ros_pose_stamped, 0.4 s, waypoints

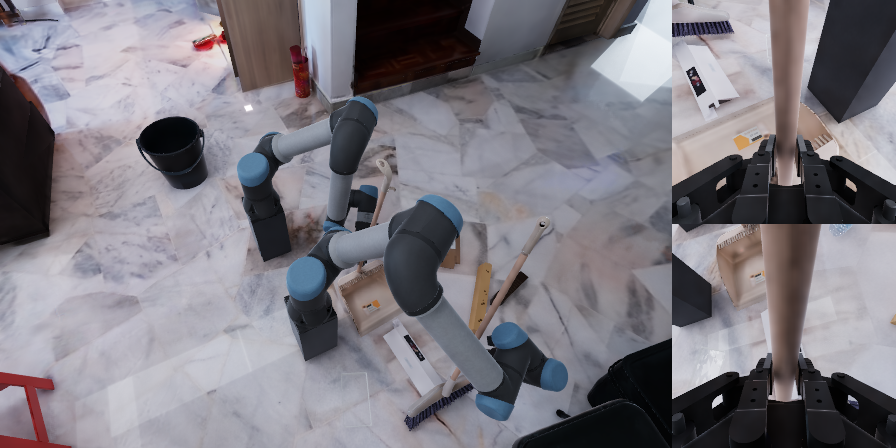R 390 -605 296, -17 56 -81, 93 -17 -32, 18. L 283 -105 194, -44 -66 -61, -87 49 8, 17. Camera -139 -738 1451, 26 54 -80, 90 -44 0
right_pose: {position: {x: 0.3903, y: -0.6053, z: 0.2957}, orientation: {x: -0.756, y: -0.576, z: -0.107, w: 0.290}}
right_gripper: {position: 0.0182}
left_pose: {position: {x: 0.2834, y: -0.1046, z: 0.1938}, orientation: {x: 0.466, y: -0.767, z: 0.189, w: 0.398}}
left_gripper: {position: 0.0168}

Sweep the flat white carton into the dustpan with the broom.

right_pose: {position: {x: 0.3752, y: -0.4304, z: 0.2992}, orientation: {x: -0.739, y: -0.572, z: -0.144, w: 0.326}}
right_gripper: {position: 0.0000}
left_pose: {position: {x: 0.2834, y: -0.1046, z: 0.1938}, orientation: {x: 0.466, y: -0.767, z: 0.189, w: 0.399}}
left_gripper: {position: 0.0000}
